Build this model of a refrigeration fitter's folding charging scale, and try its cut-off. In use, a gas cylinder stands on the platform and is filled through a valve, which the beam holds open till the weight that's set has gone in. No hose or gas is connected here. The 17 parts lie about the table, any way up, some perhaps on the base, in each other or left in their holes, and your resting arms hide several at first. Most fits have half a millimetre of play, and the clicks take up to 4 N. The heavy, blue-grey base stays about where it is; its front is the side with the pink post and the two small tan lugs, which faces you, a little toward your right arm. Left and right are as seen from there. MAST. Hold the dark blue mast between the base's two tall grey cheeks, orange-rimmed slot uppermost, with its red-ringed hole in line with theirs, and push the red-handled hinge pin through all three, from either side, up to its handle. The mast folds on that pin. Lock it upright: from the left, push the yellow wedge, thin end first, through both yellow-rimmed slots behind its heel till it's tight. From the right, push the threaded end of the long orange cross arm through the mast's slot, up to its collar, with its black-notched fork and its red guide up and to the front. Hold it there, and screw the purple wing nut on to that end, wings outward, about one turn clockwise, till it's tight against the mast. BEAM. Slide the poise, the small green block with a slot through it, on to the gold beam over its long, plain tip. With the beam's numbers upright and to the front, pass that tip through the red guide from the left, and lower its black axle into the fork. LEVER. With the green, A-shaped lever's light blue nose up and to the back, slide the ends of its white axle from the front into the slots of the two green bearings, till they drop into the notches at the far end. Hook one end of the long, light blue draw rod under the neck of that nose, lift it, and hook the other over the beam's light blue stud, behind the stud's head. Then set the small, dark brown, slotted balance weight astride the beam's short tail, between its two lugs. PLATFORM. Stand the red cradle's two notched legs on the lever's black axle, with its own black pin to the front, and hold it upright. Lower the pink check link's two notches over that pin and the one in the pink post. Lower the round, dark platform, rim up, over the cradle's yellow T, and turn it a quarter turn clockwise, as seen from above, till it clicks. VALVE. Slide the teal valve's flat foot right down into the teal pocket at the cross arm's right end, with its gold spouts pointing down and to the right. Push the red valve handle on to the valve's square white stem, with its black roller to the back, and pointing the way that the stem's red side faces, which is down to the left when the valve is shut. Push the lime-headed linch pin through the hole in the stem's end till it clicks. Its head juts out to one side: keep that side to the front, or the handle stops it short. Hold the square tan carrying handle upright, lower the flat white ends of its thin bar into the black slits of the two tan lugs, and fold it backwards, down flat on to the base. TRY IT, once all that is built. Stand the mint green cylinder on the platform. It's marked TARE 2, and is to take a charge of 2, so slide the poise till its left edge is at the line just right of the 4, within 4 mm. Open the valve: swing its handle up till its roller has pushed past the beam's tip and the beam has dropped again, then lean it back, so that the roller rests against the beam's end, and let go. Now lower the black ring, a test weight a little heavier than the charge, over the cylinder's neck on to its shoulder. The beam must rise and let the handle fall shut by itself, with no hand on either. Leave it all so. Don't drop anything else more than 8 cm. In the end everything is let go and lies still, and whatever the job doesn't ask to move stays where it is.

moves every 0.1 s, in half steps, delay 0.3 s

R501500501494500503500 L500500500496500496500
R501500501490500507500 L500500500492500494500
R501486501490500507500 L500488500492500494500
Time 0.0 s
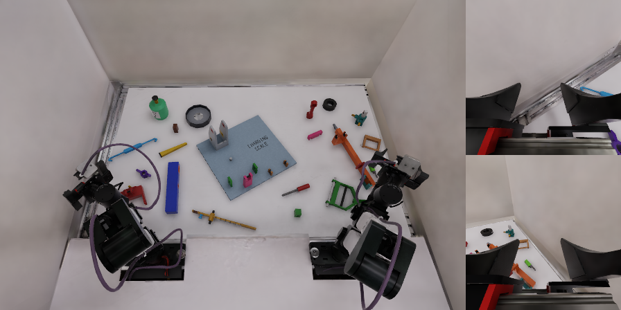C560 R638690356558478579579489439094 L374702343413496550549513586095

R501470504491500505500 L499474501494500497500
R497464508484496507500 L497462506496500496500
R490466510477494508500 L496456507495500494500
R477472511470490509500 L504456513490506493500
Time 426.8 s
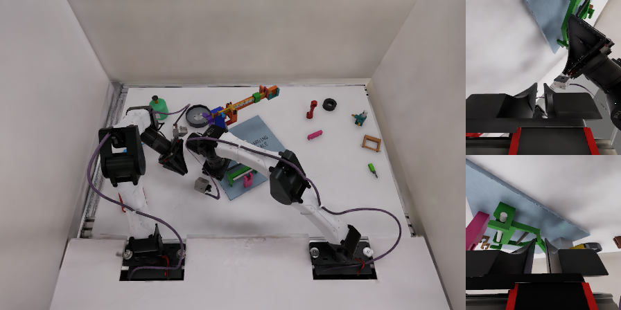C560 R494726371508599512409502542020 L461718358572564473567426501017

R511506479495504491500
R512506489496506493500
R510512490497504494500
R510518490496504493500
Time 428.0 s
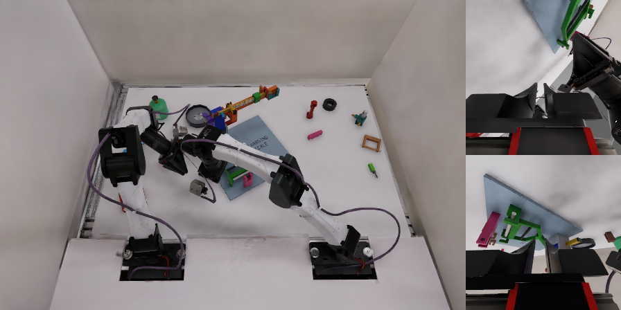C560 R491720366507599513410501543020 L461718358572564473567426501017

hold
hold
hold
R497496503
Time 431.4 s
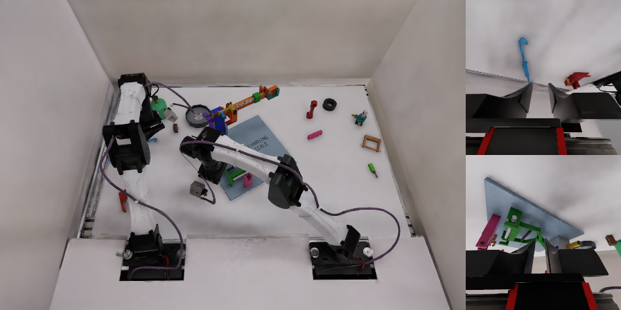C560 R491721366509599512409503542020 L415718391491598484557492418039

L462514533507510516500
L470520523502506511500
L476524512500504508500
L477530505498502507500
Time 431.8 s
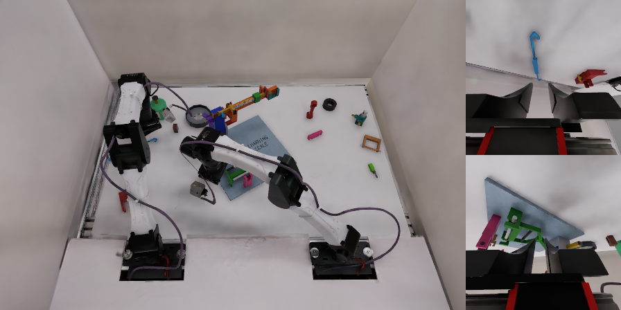C560 R491721366509599512409503542020 L410718395482598488551499414039

L479534504497502506500
L480536499496502504500
L481526504
L484524504
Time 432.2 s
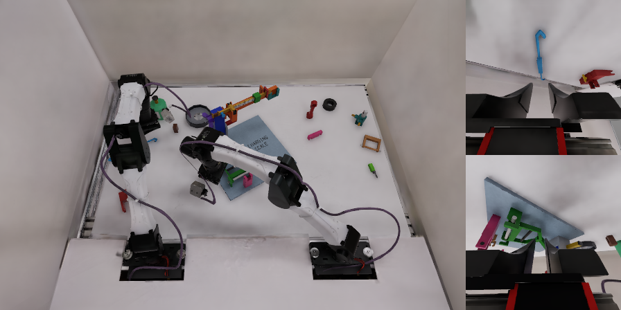C560 R491721366509599512409503542020 L408719396480597489549501413039

L486518505
L486518505
L487516504
L487516504
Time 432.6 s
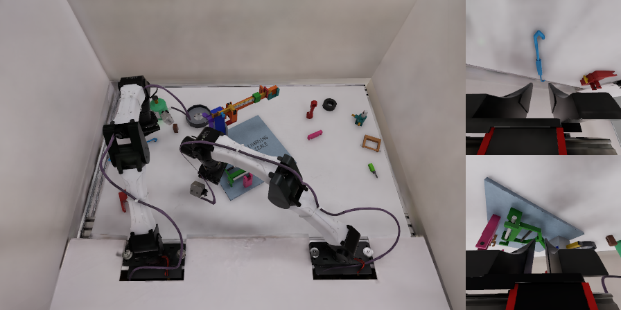C560 R491721366509599512409503542020 L407721396480597489549500413039

L489516502
L492514500
L494508500
hold
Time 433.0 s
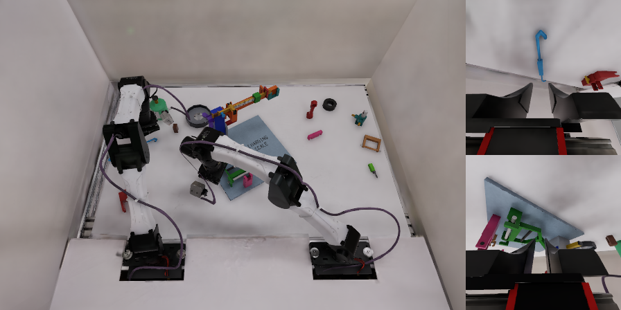C560 R491721366509599512409503542020 L407722396479597489548501412039

hold
hold
hold
L494510505506498503500
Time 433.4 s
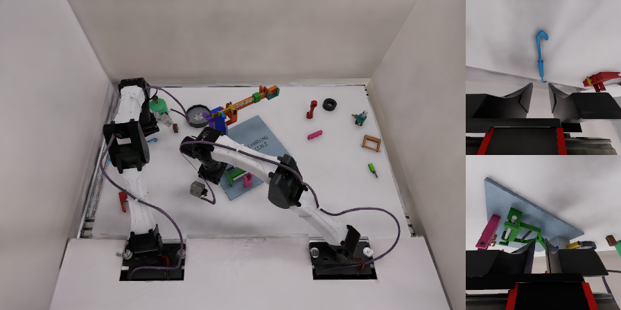C560 R491721366509599512409503542020 L406724396478597488548500412039

L487524510510498505500
L484536504507498504500
L484532504507498504500
L487512510508498503500
L491508508508500503500
L491508505506500500500
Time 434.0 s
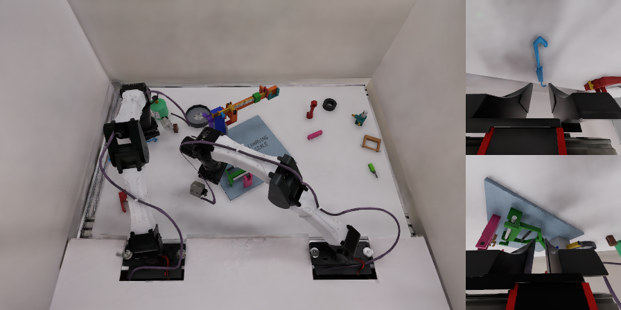C560 R491721366509599512409503542020 L404730395477596487549500413039

L492510500
L493504501
L494506500
L497504500
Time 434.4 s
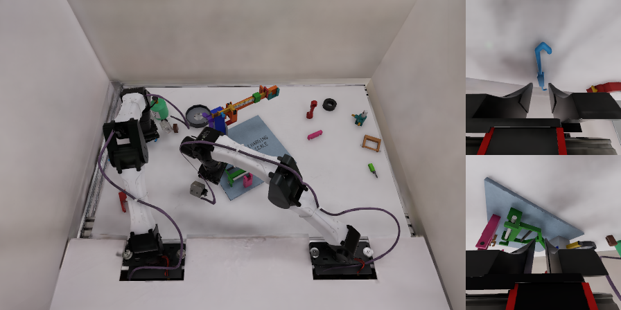C560 R491721366509599512409503542020 L403733395476596488549501413039

L497502500503500500500
L496502498
L496498498
L497496497
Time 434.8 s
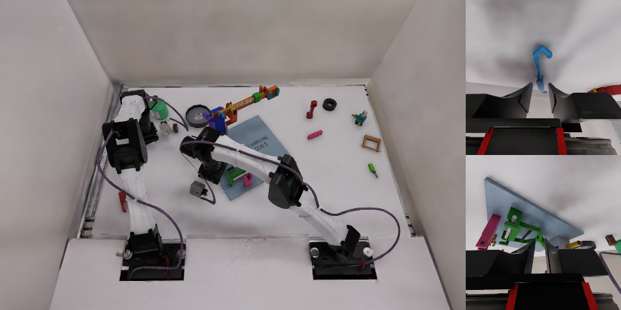C560 R491721366508599512409502542020 L402736394476596487549501413039

L499492501
L499492501
L499492501
L499492501
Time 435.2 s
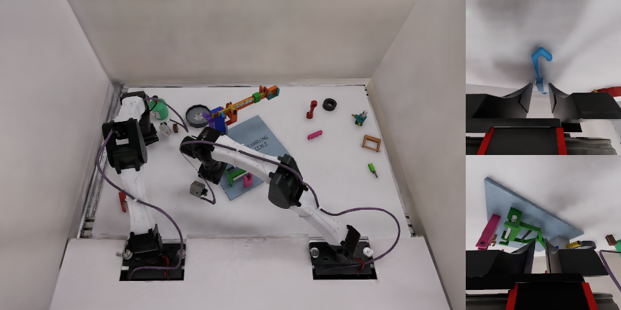C560 R491721366508599512409502542020 L402737394476596487549501413039

L501492501
L500492503
L499492501
L499492501
L501492501
L503492503
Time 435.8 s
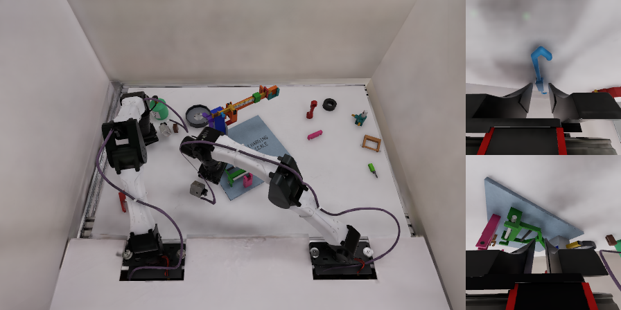C560 R491721366508599512409502542020 L401737394476596488549501413039

L504492502
L504492502
L504492502
L504494502
L504496502
hold
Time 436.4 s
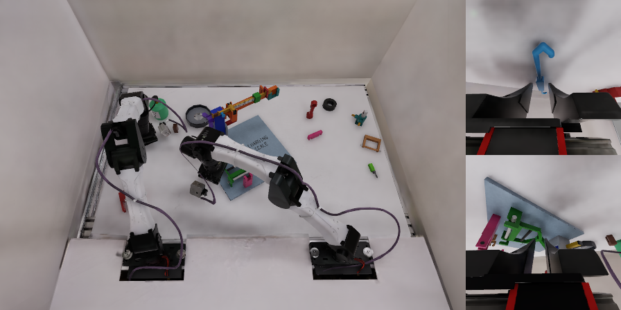C560 R491721366508599512409502542020 L401736394476596488550502413039

hold
L501500499497500500460
L501500499497500500460
L500500500497500500475
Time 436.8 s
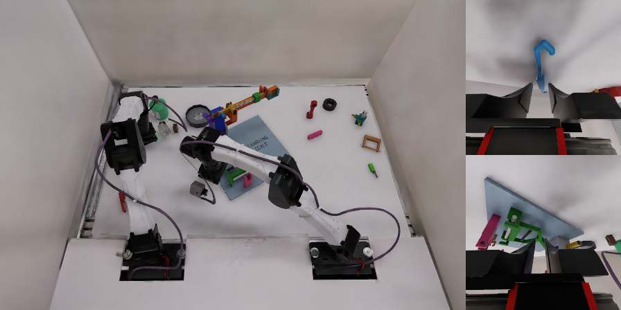C560 R491721366508599512409502542020 L401736394476596489550502413039

L500500500499500501487
L499500501500498500487
L499502501500498500487
hold
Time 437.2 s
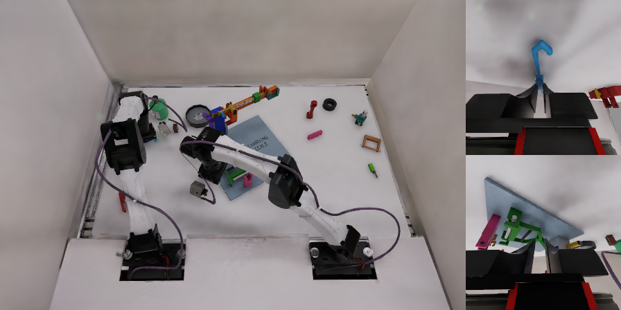C560 R491721366508599512409502542020 L401735394476596488550502413013

L500504500
L501506499
L500508497
L500508497
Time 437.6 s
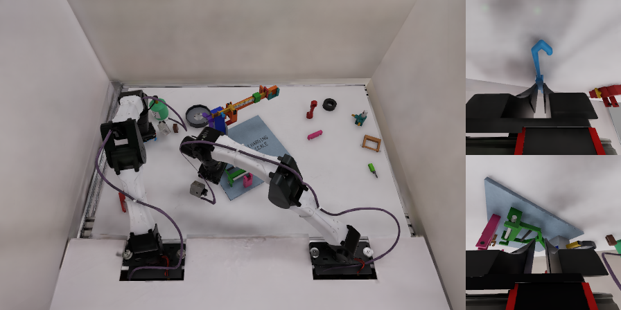C560 R491721366508599512409502542020 L401735394476596489550503413013

L500508497
L500508497
L500506497
L500506497
L501506499
L501506499
L501506499
L500506497
L501504499
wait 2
R500492500495508513500 L499472496499498501490
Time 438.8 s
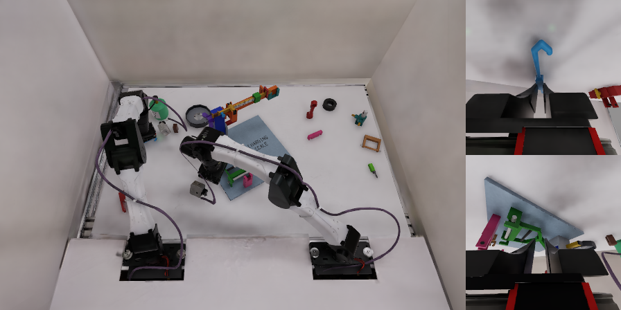C560 R491721366508599512409502542020 L401735394476596488550502413013

R499482499491516522500 L497442494500494503490
R497478497491516525500 L497436494500494503490
R503460500488524534500 L510428513515488513490
R513456496485530536500 L525430523526486522490
R521460494479534539500 L539420532539482529490
R521460496479536542500 L551402543550482533490
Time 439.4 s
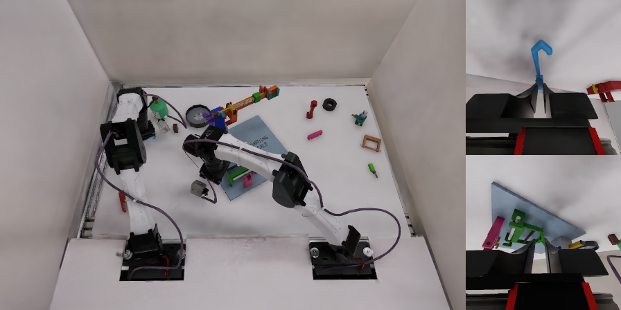C560 R493719365502600508412498547020 L401731394476596488553502415013

R514470503478536543500 L557392546561480533490
R508482509476536545500 L552390547566478532490
R504492513476536545500 L551396540568476529490
R502496514475536543500 L551402537569474526490
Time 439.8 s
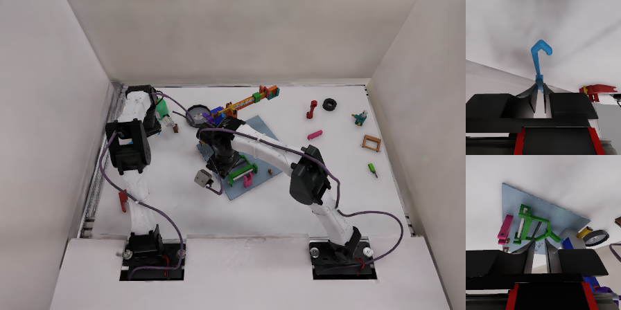C560 R499713364489599501420490559020 L408726396467594496556516419013

R500494514476534545500 L553406533570474522490
R495488515477534546500 L556404530573474519490
R495488515476534547500 L557402526576474514490
R495484518477534549500 L557400523578474509490
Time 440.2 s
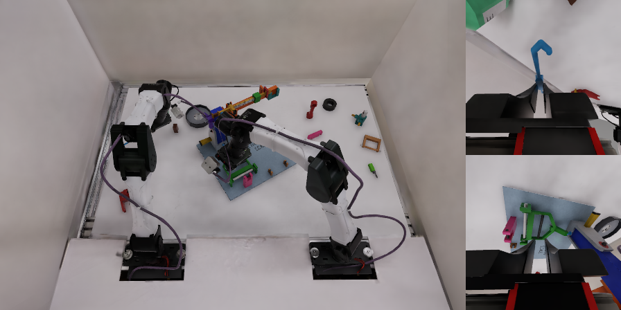C560 R505712366473596495434485574020 L418716400456589514559540430013

R495486521477534549500 L555402520576476505490
R497486523477532549500 L552406517575478504490
R494486525477532549500 L544416511566480501490
R492484527479532550500 L537422510561482500490
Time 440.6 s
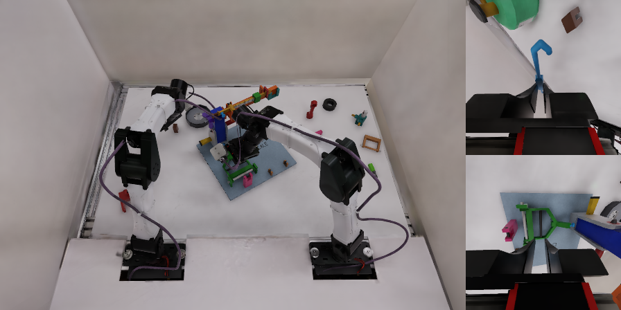C560 R509712368455589492452483586020 L428708401450580532562559449013

R492486529479532550500 L534424509558482497490
R491484531479530550500 L531426507557482496490
R491480534480530552500 L532426505558484495490
R493480537480528552500 L531424504557484493490
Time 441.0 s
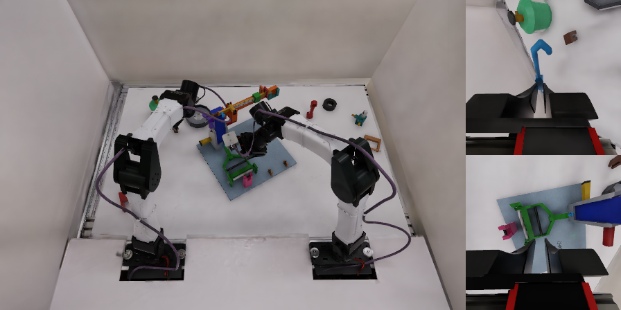C560 R514713372437578494474486595020 L437701400447571547565569469013

R495486538480528552500 L531424504558484492490
R494490544482528550500 L531422504560482490490
R494498549482528550500 L534420498564480486490
R493500554483528549500 L538416494571480482490
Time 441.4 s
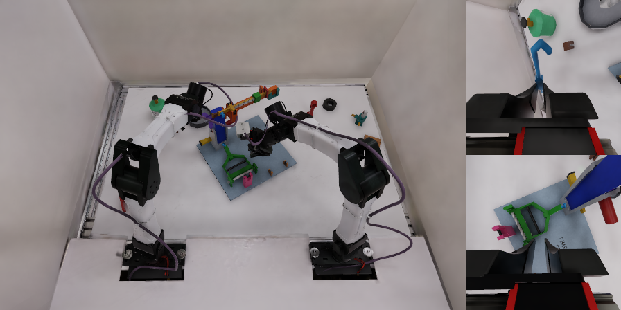C560 R518714376424565499493493600020 L443696399447564555568571483013

R490500553485524545500 L543412490574480477490
R490504551486522541500 L544408486577480474490
R490522537483516532500 L544406486577478471490
R498542524481512523500 L542410483576478470490
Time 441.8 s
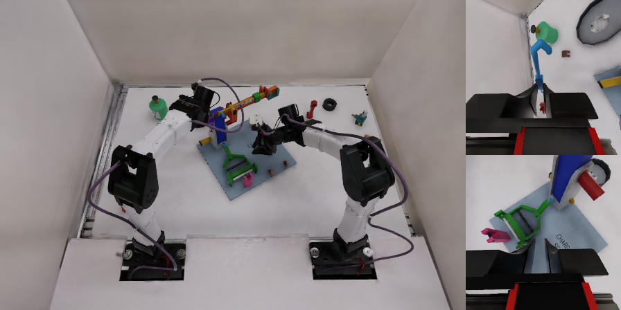C560 R520716381415552508509501600020 L448692398447556564572570499013

R497538514485506517500 L536416480573478467490
R494526508490502512500 L530420477573478464490
R491514505495498510500 L528444474572476463490
R490512504497496508500 L526466472572472460490
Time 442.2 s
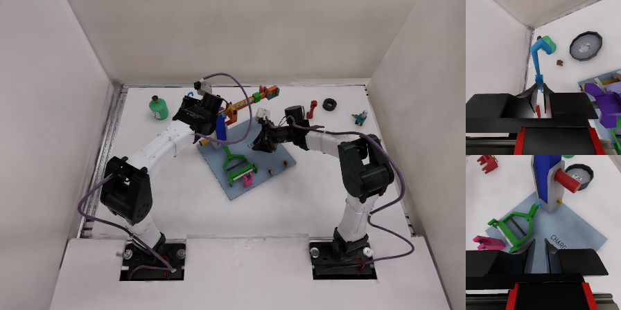C560 R521718385410542514520508598020 L457685394449544574579559520013

R491514503496496507500 L532498473562474461490
R493516501496496507500 L535516478551478463490
R496516501496496504500 L526504487540482470490
R497512503 L527502494535486473490
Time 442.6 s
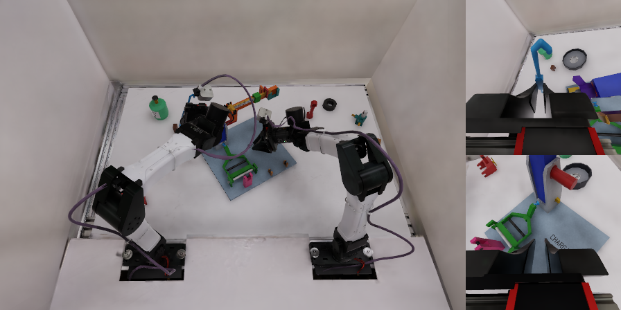C560 R520719386410540515521510597020 L463684389449531580584538539013

L527506497532488475490
R498496504 L523508498525490482490
R498494504 L521512496522492485490
R498494504 L517506498522492485490
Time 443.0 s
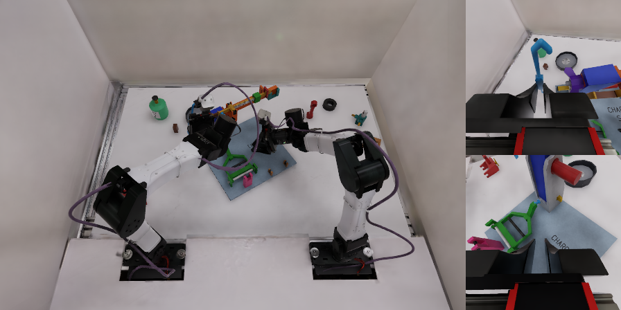C560 R520722386409539513519513597020 L467687386449529581586525545013

R498494504 L514502498522492485490
R498494504 L514500498519492488490
R500494503 L513500499517492489490
R500496503 L510500499517492492490
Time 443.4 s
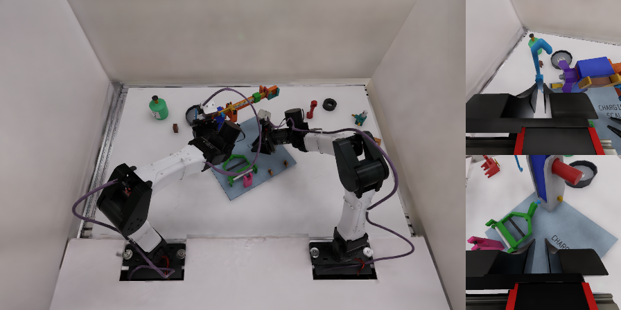C560 R520722386409538512519513597020 L471692385450529582587517547013

R500496503 L506496497516494493490
L504496496514494498490
L504496496514494498490
L506494497513494499490
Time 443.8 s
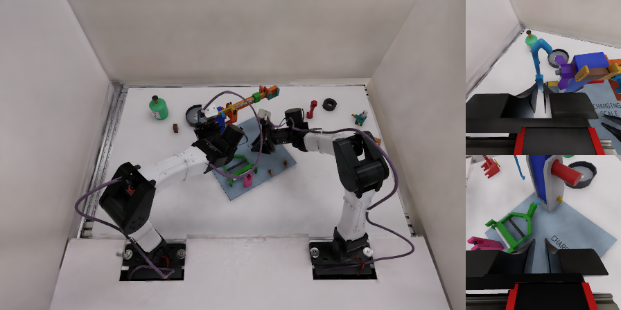C560 R520721386408538513519513597020 L473694385451529582587512548013

L503492500513494499490
L499488501513494499490
L497484500513494499490
L497484500513494499490
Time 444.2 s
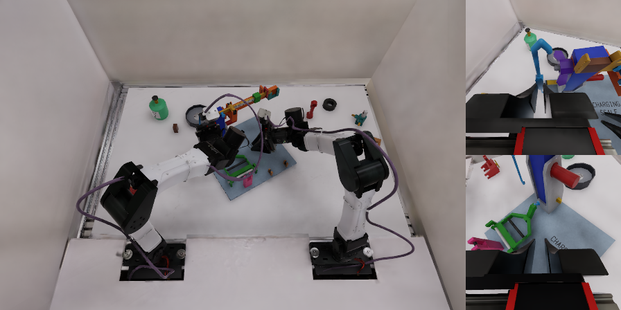C560 R520721386408538513519512597020 L474696384451529582587511548013

L497482500513494499490
L497484500510494499490
L499486501507496499490
L499490501
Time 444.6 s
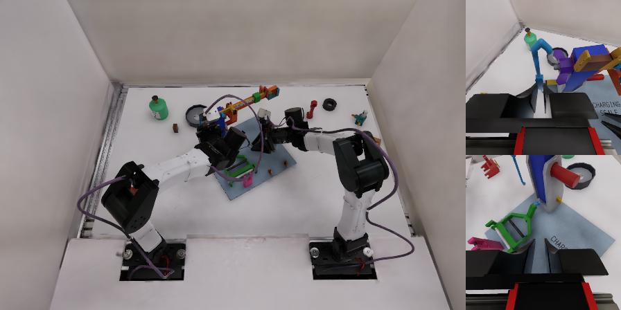C560 R520721386408538513519513597020 L474696384451528582587511548013

L500494500
L501496501
hold
L507502499503502494490
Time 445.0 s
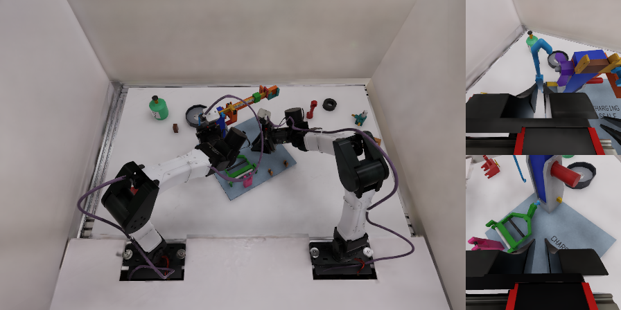C560 R520721386408538513519513597020 L474695384449525582586509551013

R500500500 L513506499506500489490
L516512496506500489490
L516518493506500489490
L514522495503500492490
L511526495502500493490
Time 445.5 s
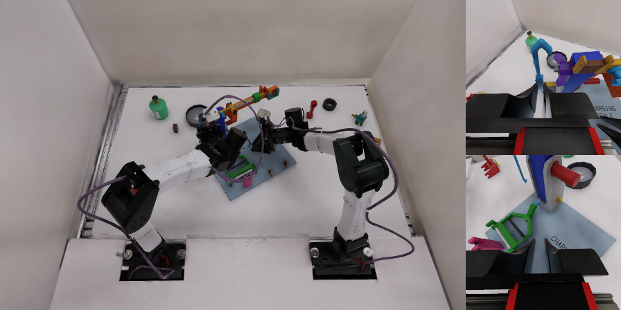C560 R520721386408538513519513597020 L475694384449524583586506551013

L511528495503500494490
L511532495502500496490
L513534496502500496490
L516532496502500493490
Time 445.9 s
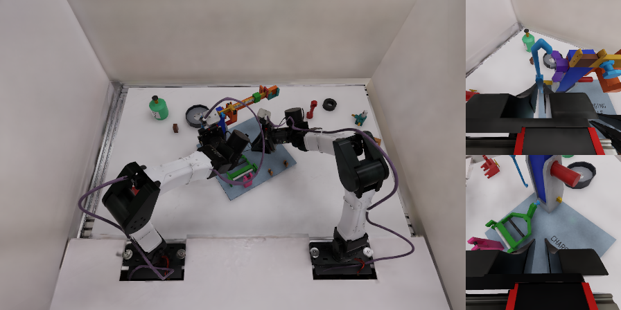C560 R520721386409538513519513597020 L477695383451524584586498551013

L517532495502500493490
L520534495502500490490
L524530499
L523526503
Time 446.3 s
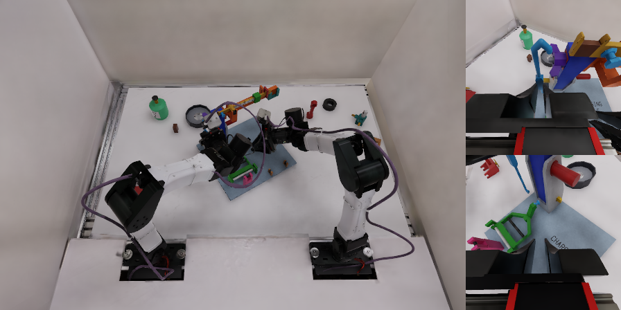C560 R520721386409538513519513597020 L480698383452525584586494550013

L521520508
L520508509
L518500510
L518500510
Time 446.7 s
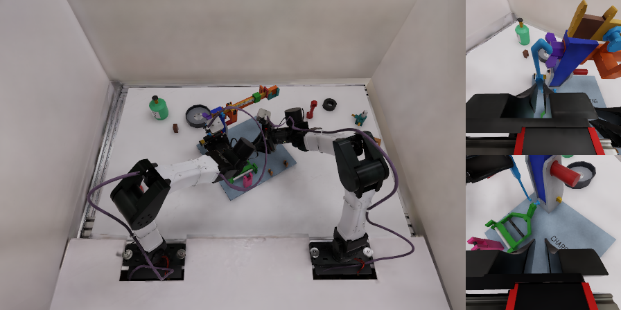C560 R520721386409538513519513597020 L483702382453525585586491550013

L517504509497502506490
L514506509496502507490
L508506506496502507490
L505502506496500504490
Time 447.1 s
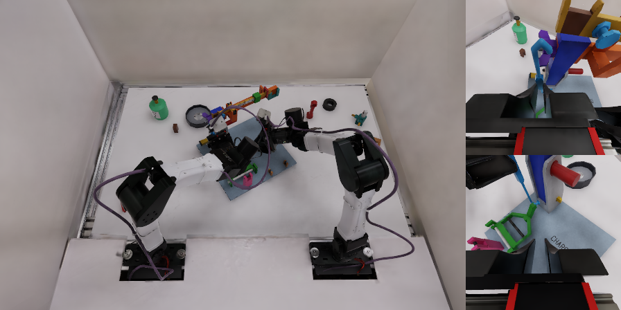C560 R520721386409538513519513597020 L486702384454525585586489550013

L505498506
L505498506
L503502503497500506490
L500506500497500506490
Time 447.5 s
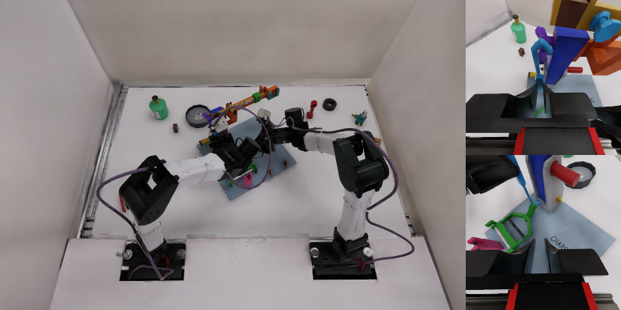C560 R520721386409538513519513597020 L487703384454525585586489550014

L499506499
hold
hold
hold
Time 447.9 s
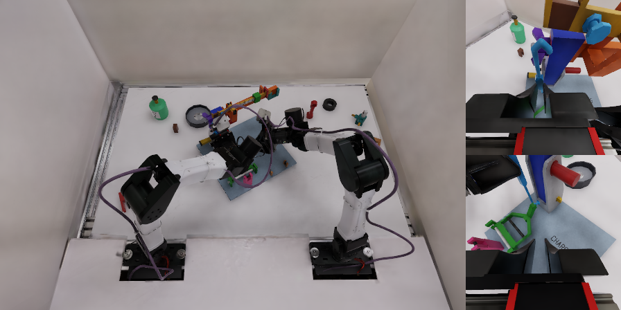C560 R520721386409539513519513597020 L487703385454526585586490550014

hold
hold
hold
L506498503
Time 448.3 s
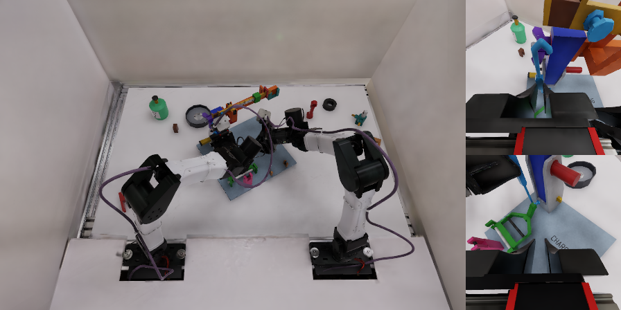C560 R520721386409538513519513597020 L487703385453526585586491550014

L510498505501500499490
L511498506
L508500503
L504502502501500499490
hold
L503502500
hold
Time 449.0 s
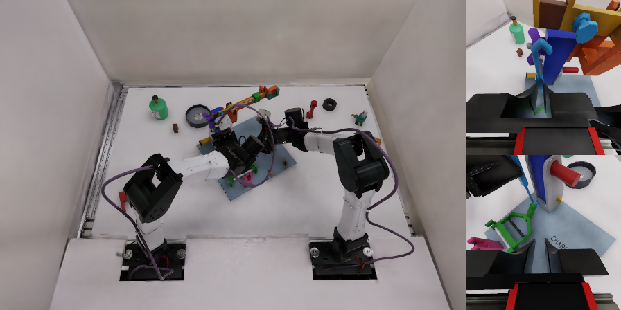C560 R520721386409538513519513597020 L489703385454525585586491550014

hold
L503502503
hold
hold
L503498503
L503498503
L503498503
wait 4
L499498501
hold
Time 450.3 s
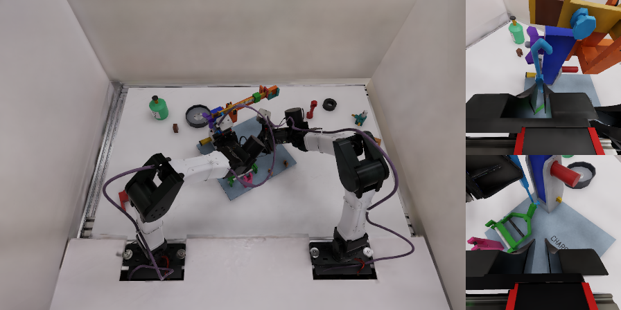C560 R520721386409538513519513597020 L489703386454525585586491550014

hold
L499500501
L500500500501500499490
hold
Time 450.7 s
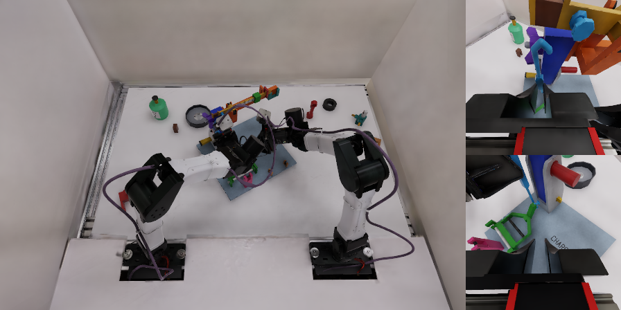C560 R520721386409538513519513597020 L490703386454525585586490550014

hold
hold
L499502499
hold
hold
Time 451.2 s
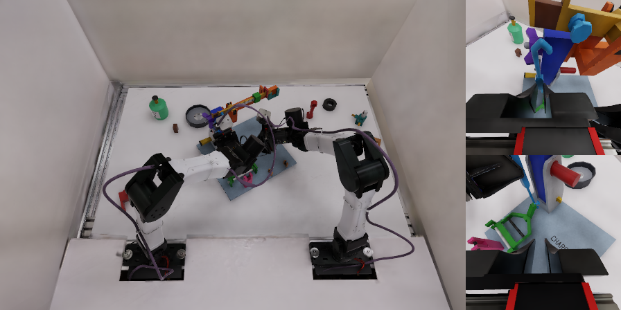C560 R520721386409538513519513597020 L490703386454524585586489550014

hold
L500502500
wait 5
L501502501
hold
hold
L504500502
L504498502
L504496502
L504494502
L506494503503500497490
